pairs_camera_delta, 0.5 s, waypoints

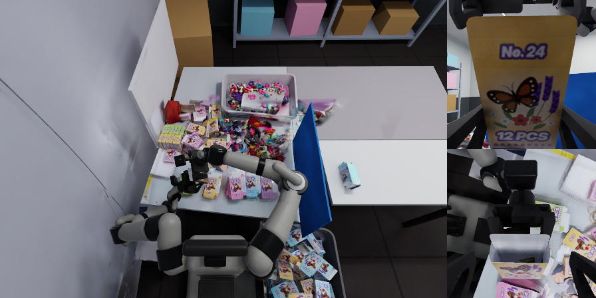R -136 97 1048, -41 53 74, -23 -85 47, 89. L -112 135 1122, 79 -44 -43, 23 86 -46, 64. Camera 1300, -1 -50 -86

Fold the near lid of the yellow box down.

R: position x=+67 y=+17 z=+14 rotation rx=+2.2 ry=+16.1 rz=+0.4 grip=+1 | L: position x=+50 y=+26 z=+21 rotation rx=-4.2 ry=-16.3 rz=+18.7 grip=-11
